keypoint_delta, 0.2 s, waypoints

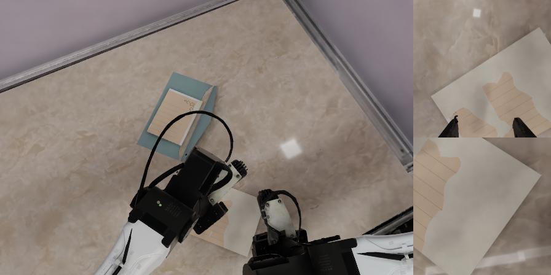R 122 706 56, -25 90 35, 95 17 24, 24. L 12 698 136, 29 92 26, 60 4 -80, 50. Camera 766, 1 93 36, 100 -1 0

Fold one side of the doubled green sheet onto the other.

R502502502498496513508496513 L482484509488504508461516464
